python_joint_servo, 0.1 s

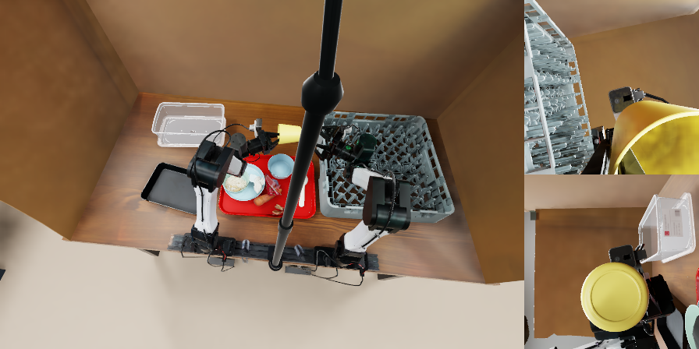R joints -3 95 44 49 -65 88, 391 -113 247, 45 89 -2, -3 -1 -100, 95. L joints -13 115 46 79 49 -86, 410 11 212, 43 -89 12, -20 3 98, 7. Camera -178 43 992, 47 3 -88, 9 -100 1
right.servo_j([-0.053, 1.665, 0.760, 0.852, -1.140, 1.536])
right.gripper.move(0.095)
left.servo_j([-0.230, 2.016, 0.796, 1.384, 0.857, -1.504])
left.gripper.move(0.007)

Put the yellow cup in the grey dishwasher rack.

right.servo_j([-0.042, 1.682, 0.789, 0.884, -1.157, 1.568])
left.servo_j([-0.230, 2.020, 0.828, 1.395, 0.878, -1.556])
left.gripper.move(0.000)
